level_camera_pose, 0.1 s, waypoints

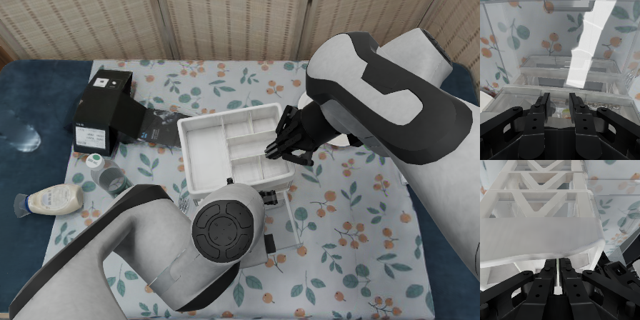R 64 634 292, -60 79 -10, 19 2 -98, 3. L 5 689 207, 8 92 38, -97 16 -18, 25. Camera 864, -1 92 39, 100 1 0
R516659323440579490519502402003 L501672302508592538403516482025

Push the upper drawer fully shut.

R517660322441580488519500402000 L495671293509593534401514490031
